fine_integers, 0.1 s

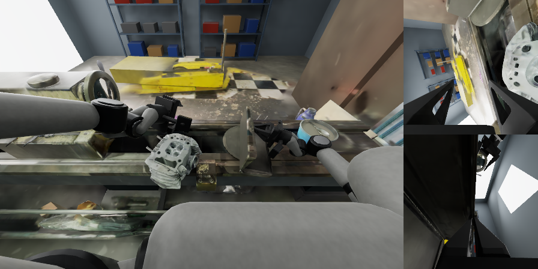R 471 -148 140, 37 93 9, -2 -9 100, 4. L 467 151 206, 71 -41 -57, -50 29 -82, 70. Base. Camera 64 59 518, 70 0 -72, 0 -100 0
47053,-14784,13953,3788,19196,21008,356,46701,15145,20618,-12162,21148,-11043,6974,0,0,0

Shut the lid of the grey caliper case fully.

46882,-14999,13524,3805,18701,21507,0,46698,15147,20607,-12161,21150,-11041,7048,0,0,0
